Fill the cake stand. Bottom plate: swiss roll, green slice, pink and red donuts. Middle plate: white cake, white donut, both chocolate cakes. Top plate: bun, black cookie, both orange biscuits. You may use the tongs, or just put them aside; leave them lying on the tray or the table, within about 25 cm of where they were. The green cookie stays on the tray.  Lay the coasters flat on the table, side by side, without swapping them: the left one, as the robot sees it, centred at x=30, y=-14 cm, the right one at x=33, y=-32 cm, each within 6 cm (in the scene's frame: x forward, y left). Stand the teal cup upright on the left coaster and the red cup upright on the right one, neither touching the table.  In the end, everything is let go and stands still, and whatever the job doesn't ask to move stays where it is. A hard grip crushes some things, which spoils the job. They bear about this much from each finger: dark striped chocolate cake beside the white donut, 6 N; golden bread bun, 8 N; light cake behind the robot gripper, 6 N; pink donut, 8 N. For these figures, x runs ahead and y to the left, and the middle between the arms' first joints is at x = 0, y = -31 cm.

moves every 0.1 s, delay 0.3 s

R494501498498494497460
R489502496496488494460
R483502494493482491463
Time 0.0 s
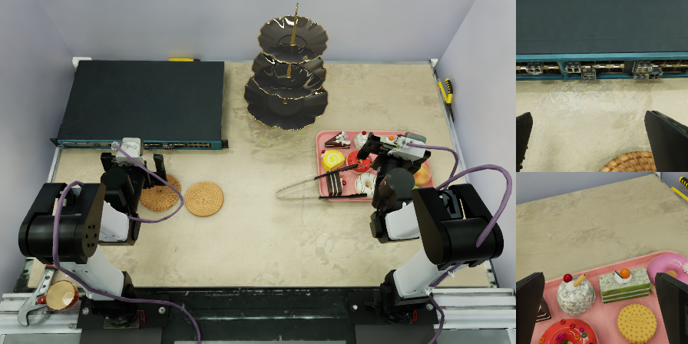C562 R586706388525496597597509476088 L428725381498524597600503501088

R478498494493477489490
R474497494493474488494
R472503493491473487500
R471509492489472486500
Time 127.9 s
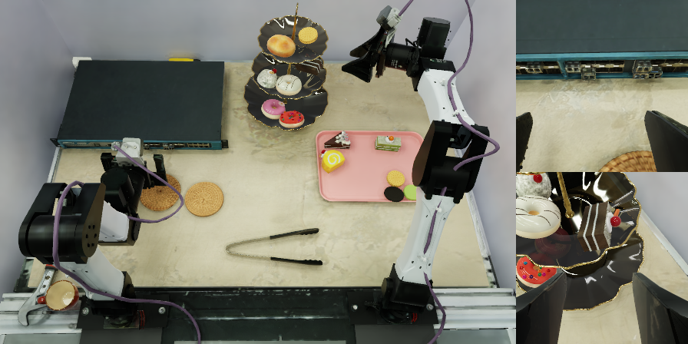C562 R559687432412519542544502590061 L428725381498524597600503501088

R498517462502504495500
R499517466503506494500
R500518467503506493500
R500520467503507493500
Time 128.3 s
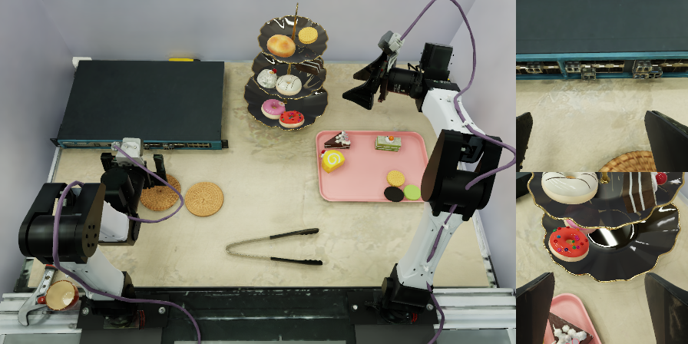C562 R560693418412523542544508589072 L428725381498524597600503501088

R499521467503507493500
R498522467502507493500
R497522467502506493500
R498522468502506493500
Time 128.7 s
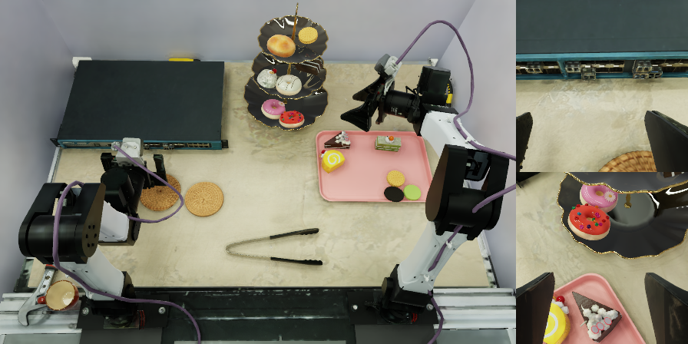C562 R559699406415527545549507587072 L428725381498524597600503501088

R498522469501506494500
R499517478501505495500
R500516482501505495500
R500516485501505496500
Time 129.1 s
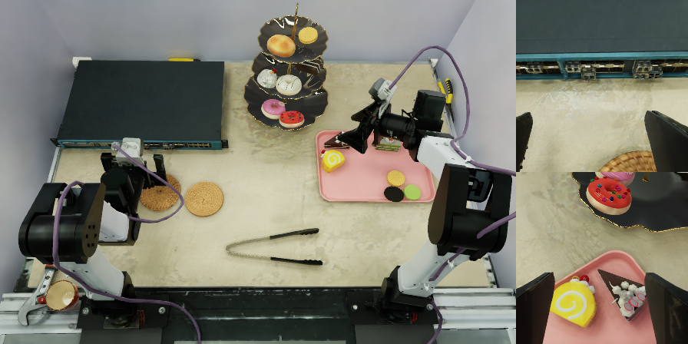C562 R558706394418531549553505585072 L428725381498524597600503501088

R500518484500504496500
R499516486500504496500
R499511491501503497500
R500511493501503497500
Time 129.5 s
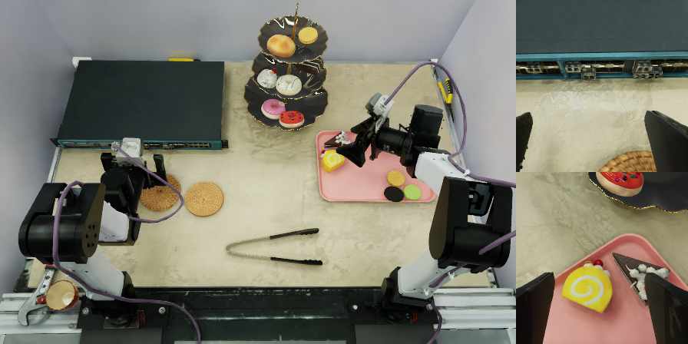C562 R558710388421533551555504583072 L428725381498524597600503501088

R500512495501502498500
R500514495
R500515495
R500517495
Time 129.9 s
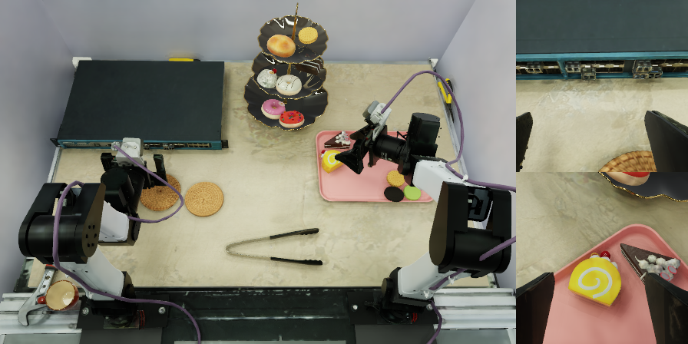C562 R557712386422534552556502583072 L428725381498524597600503501088

R500518495498502499500
R500517495497502499500
R500516495497502499500
R500516495496502499500
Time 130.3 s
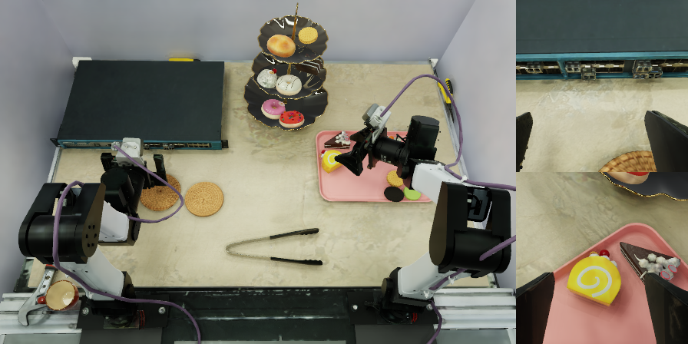C562 R557713385422533553556500583072 L428725381498524597600503501088

R500516495496502499500
R500516495496502499500
R500516495496502499500
R500515495496502499500
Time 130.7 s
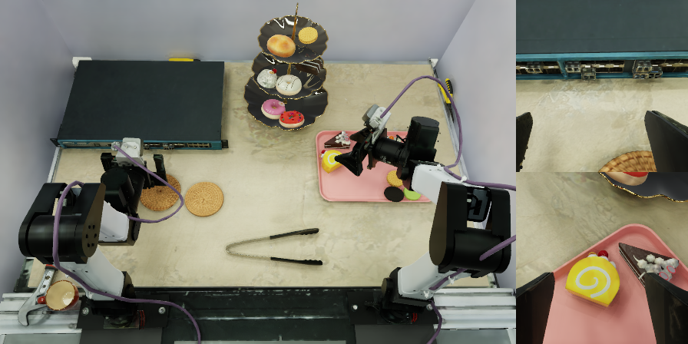C562 R557713386422533554556499583072 L428725381498524597600503501088

R499509497497501499500
R500503500
hold
hold
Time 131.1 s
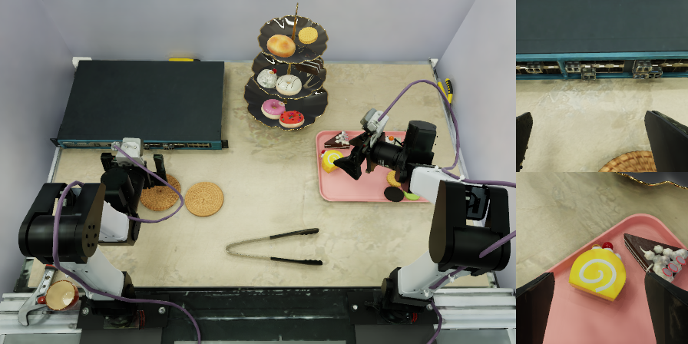C562 R557717384423535554558501582072 L428725381498524597600503501088

hold
R494507504
R487516508
R486525509
R489529509
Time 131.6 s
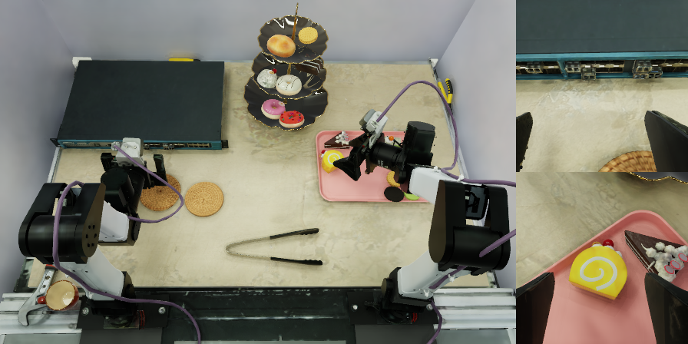C562 R557718384424536554558501581072 L428725381498524597600503501088

R496523507503502500500
R499516506504502500500
R500509506505501500500
R500507505505501500500
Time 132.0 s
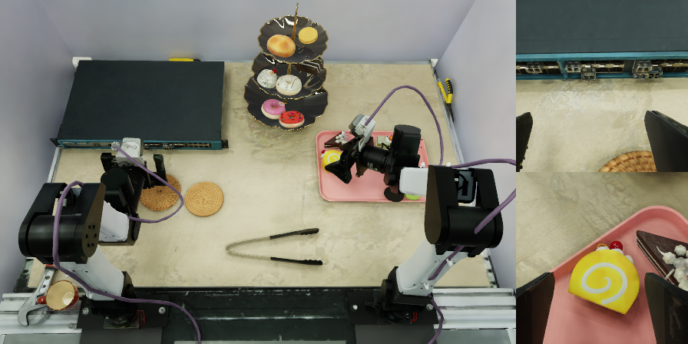C562 R553727385423538551557504582072 L428725381498524597600503501088

R500508504504500500500
R500510501
R500506501
R500502501
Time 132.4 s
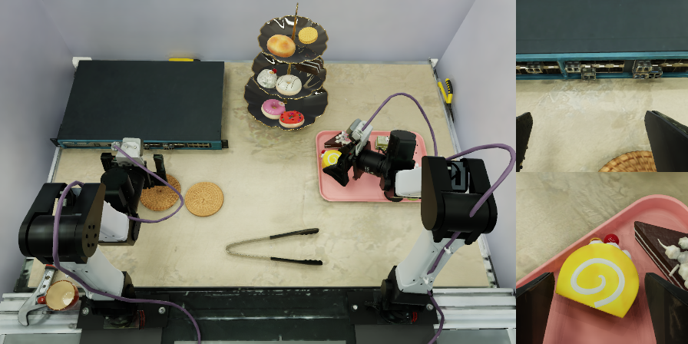C562 R553732386424537553558503581072 L428725381498524597600503501088

R500500500501500500492
R500500499500500500492
R500500499500500500484
R500500499500500500484
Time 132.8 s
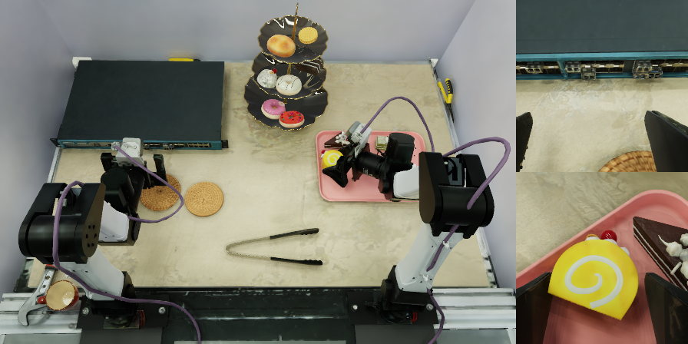C562 R553734387424536554558501581071 L428725381498524597600503501088

R500500499500500500484
R500500499500500500484
R500500499500500500484
R500500499500500500484
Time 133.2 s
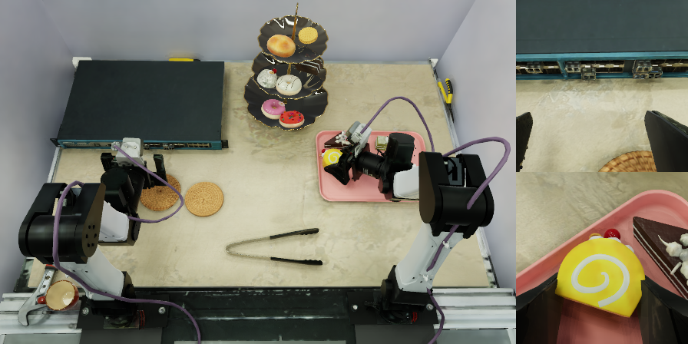C562 R553734387424536554558501581052 L428725381498524597600503501088

R500500499500500500492
R500500499500500500492
R500494499500500500492
R500488499
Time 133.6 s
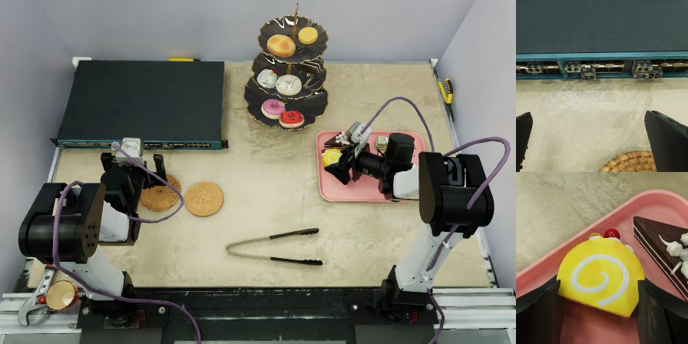C562 R553734387424536554558501581050 L428725381498524597600503501088

R500478499
R500467500
R500459501
R500456503
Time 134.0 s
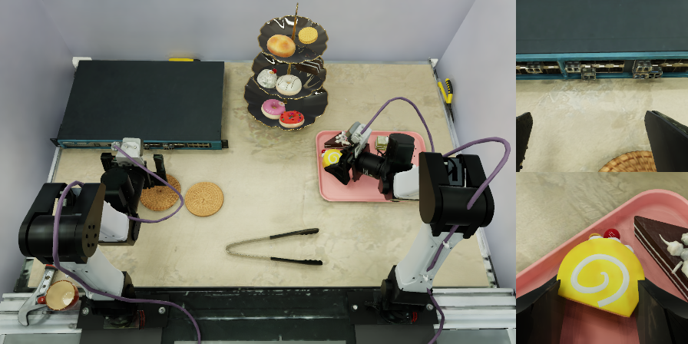C562 R553733387424536554558501581050 L428725381498524597600503501088

R500467505
R500479504
R500489503
R500492503
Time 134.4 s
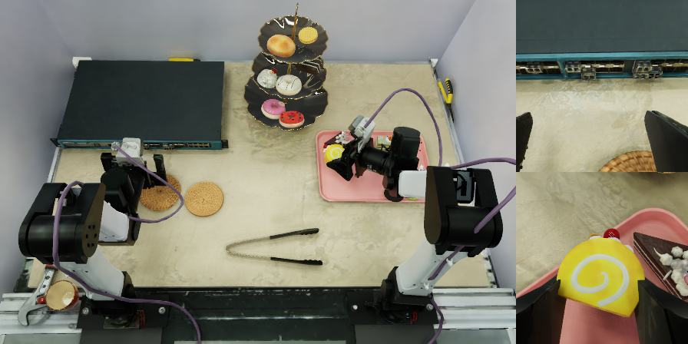C562 R553724386424536554558501581050 L428725381498524597600503501088

R500489505
R500488506
R500488506
R500490505
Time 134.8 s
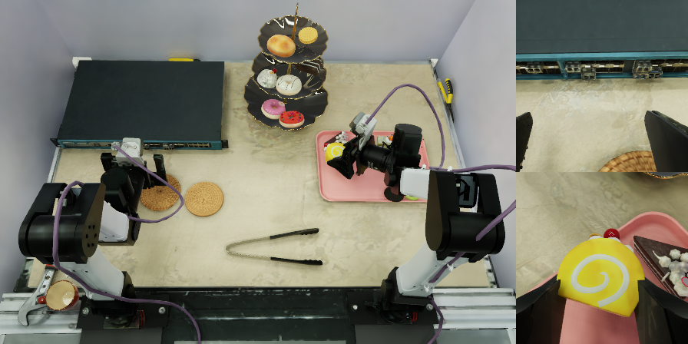C562 R553723385424537553558503581050 L428725381498524597600503501088

R500493502
R500497501
hold
hold
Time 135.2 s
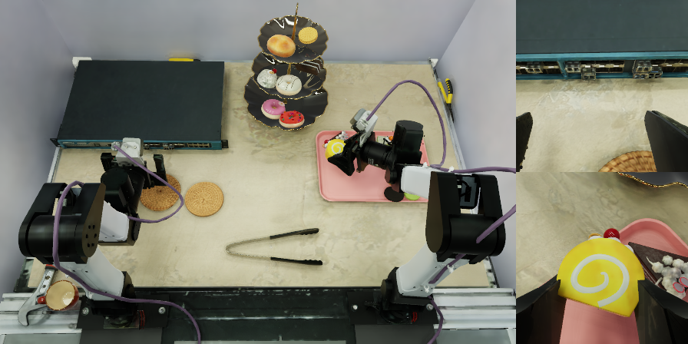C562 R553720387424536554558502581050 L428725381498524597600503501088

hold
R502494513501497502490
R505488526501495503490
R507484537502492504490
R508489537500490505490
R508498531497488506490
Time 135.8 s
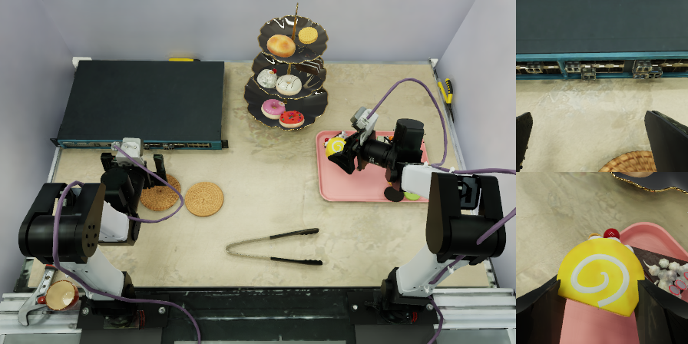C562 R553718389424535554558500582050 L428725381498524597600503501088

R507501528496487506490
R506504529496486507490
R506506529497486507490
R506512530497486507490
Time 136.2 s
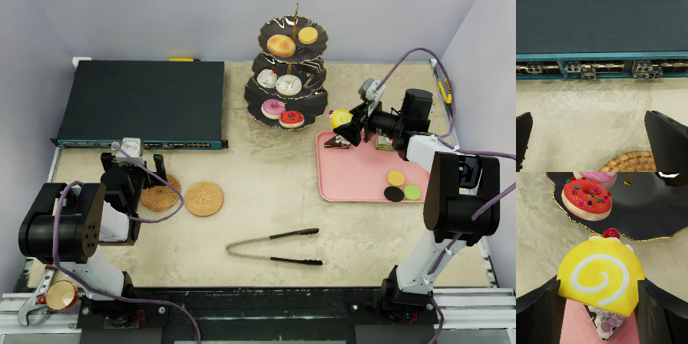C562 R556710405420530551553497585050 L428725381498524597600503501088

R507517529496486507490
R506520528496486508490
R505522526496486508490
R497524522496487508490
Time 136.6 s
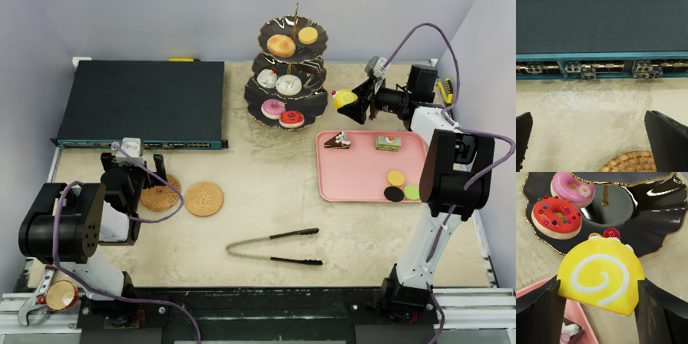C562 R559707419414526543544497590050 L428725381498524597600503501088

R490524520495488508490
R478524513494491507490
R470522510494492506490
R459521504494494505490
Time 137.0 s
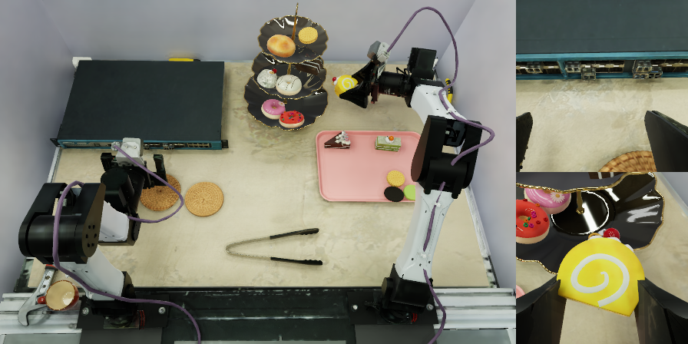C562 R560710432409522535535496593050 L428725381498524597600503501088

R457516506496495505490
R470514504498497504490
R479518506498499503490
R485524507497501502490
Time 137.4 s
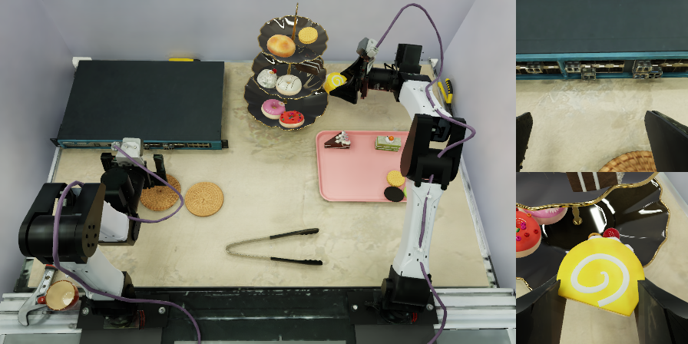C562 R552713437407521530530499595050 L428725381498524597600503501088

R486529506496501501490
R489532505496501500490
R489532502496500500490
R493531502496500500490
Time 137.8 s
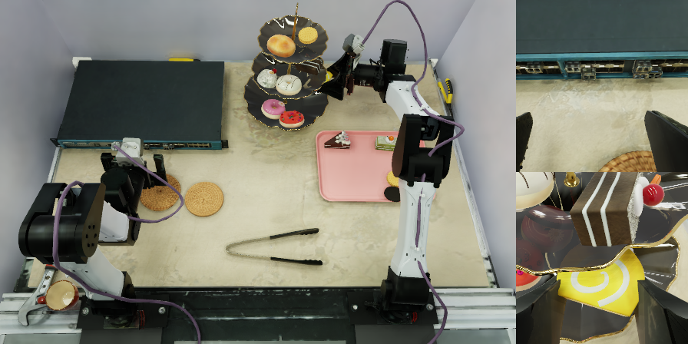C562 R544712438406518528528498596050 L428725381498524597600503501088

R497527502497501500490
R499526502
R499525502
R498528501
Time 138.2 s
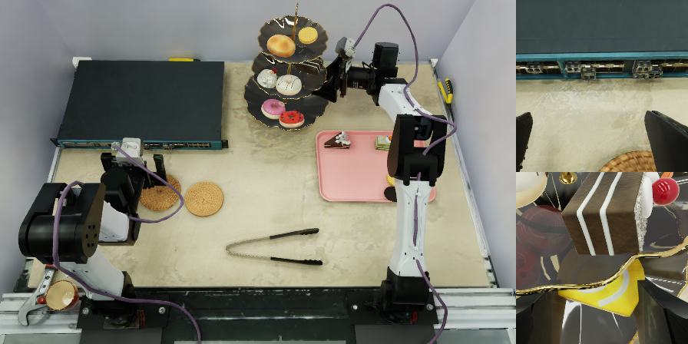C562 R541716439406518527528500596050 L428725381498524597600503501088

R497530500497500501490
R498530499496500501523
R498527498496500500523
R499525497496500500519
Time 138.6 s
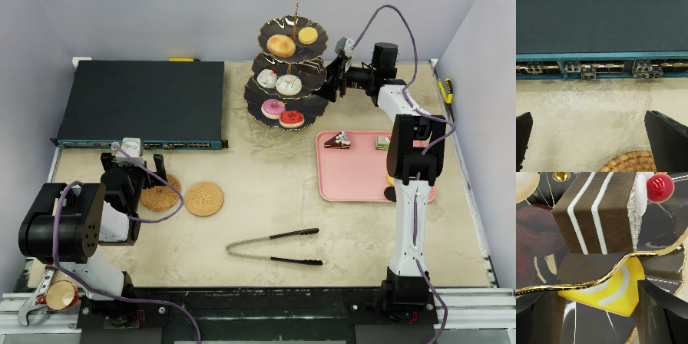C562 R540716440406518528528498596050 L428725381498524597600503501088

R499524497496500500500
R499524497496500500500
R499523497496500500500
R500519496496500500500
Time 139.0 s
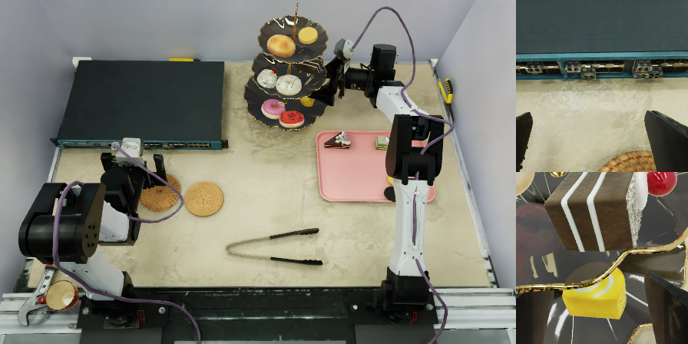C562 R540718440406518528528498596071 L428725381498524597600503501088

R500511497
hold
R500496501
R500496501
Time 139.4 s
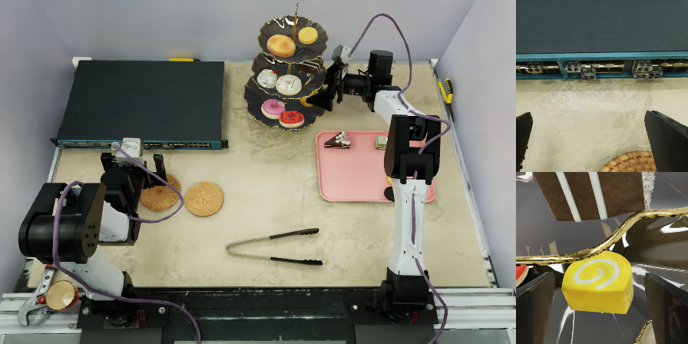C562 R540724439406519528528502596071 L428725381498524597600503501088

R500496501
R500496501
R500496501
R500496501
R500496501
R500497501
R500497501
R500497500
R500497501
R500497501
R504489500
R507481499
R517477496
R526472493
R537468490
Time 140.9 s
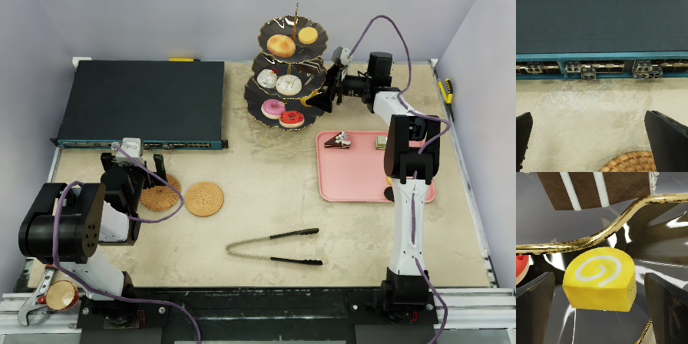C562 R540725439406519527528503596071 L428725381498524597600503501088

R546464488504499501500
R548466482503500501500
R544468477503500501500
R537471469501503500492
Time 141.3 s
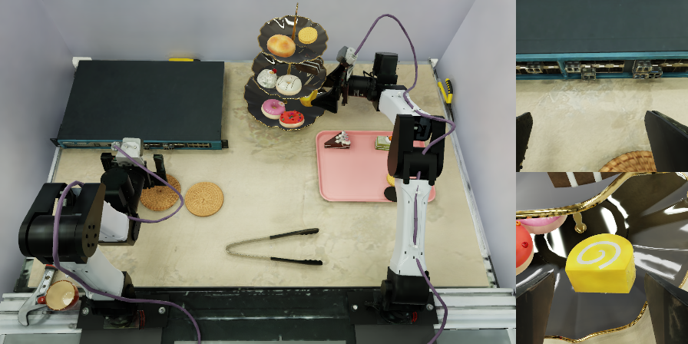C562 R545723438406521528530505595071 L428725381498524597600503501088

R531476462500506500492
R526482459498509499491
R524484463500513498500
R526485468501517496500
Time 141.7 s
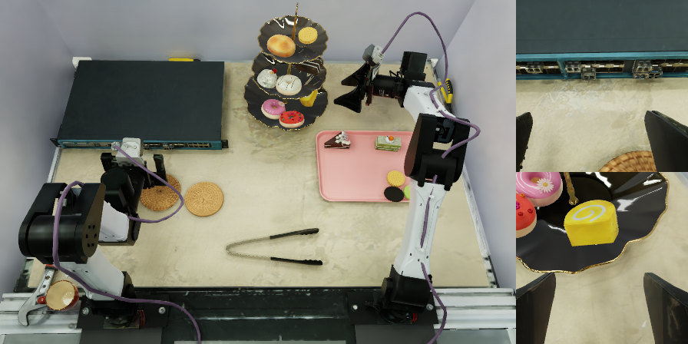C562 R559718435408522533535504594070 L428725381498524597600503501088

R528487469500520495500
R530486471500522494500
R531487471500523493500
R531489470499524493500
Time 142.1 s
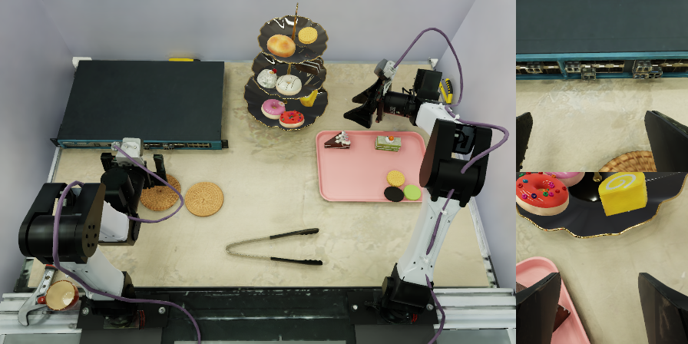C562 R566717419413526542546510588061 L428725381498524597600503501088

R531491469499524493500
R532493468498525493500
R532495468498525493500
R532496467497525494500
